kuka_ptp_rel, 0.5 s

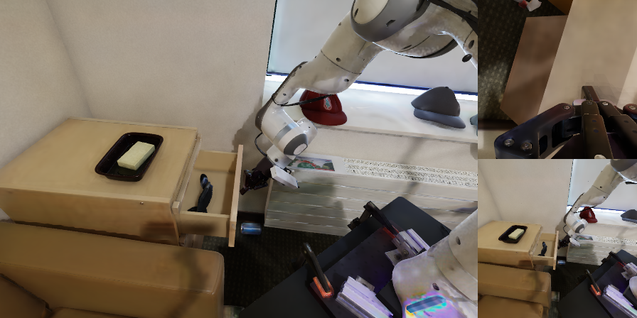R joints -22 66 15 -103 65 150 -66, 541 45 -136, 15 64 -75, 20 73 66, 0. Camera 76 408 525, 62 -44 -65, -54 -84 6

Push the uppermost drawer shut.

PTP_REL {A1 7.07, A2 3.36, A3 0.43, A4 8.02, A5 -0.77, A6 0.96, A7 7.32}
GRIP(0.0)
